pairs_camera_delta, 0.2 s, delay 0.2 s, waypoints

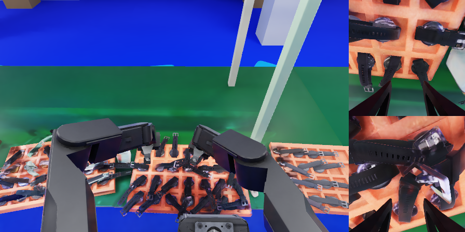R 116 188 1029, -3 67 74, -89 -35 28, 44. L -108 143 988, 2 51 86, -100 5 -1, 45. Camera 917, -1 -70 -71

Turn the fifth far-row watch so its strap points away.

R: position x=+4 y=+4 z=+6 rotation rx=-0.2 ry=+1.2 rz=-1.0 grip=+1 | L: position x=-1 y=+0 z=+0 rotation rx=+0.0 ry=+0.1 rz=+0.0 grip=+1
